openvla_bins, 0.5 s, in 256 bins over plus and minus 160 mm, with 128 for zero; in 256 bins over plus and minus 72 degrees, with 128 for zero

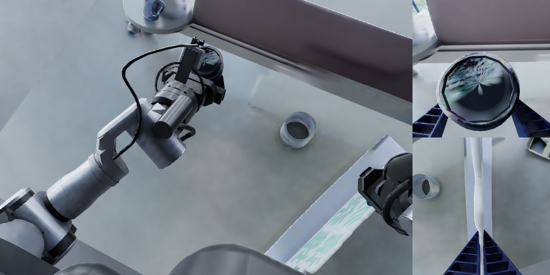R 312 125 656, 16 15 98, 66 72 -21, 6. L -3 -159 850, 36 -57 74, 91 39 -15, 81. Camera 875, 0 -35 -94

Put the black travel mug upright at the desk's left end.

128 128 128 128 128 128 0 73 118 132 128 120 108 101
